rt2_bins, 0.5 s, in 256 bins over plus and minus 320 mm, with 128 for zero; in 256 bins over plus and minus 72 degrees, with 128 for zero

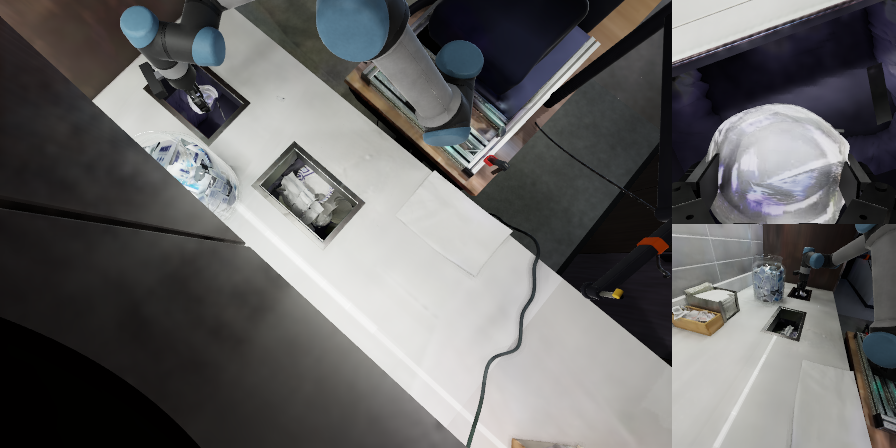R 539 -501 9, 0 -1 -100, -25 -97 1, 70. Camera 587 142 856, -8 -9 -99, -71 70 0

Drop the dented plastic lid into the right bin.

0 128 128 128 128 128 128 0
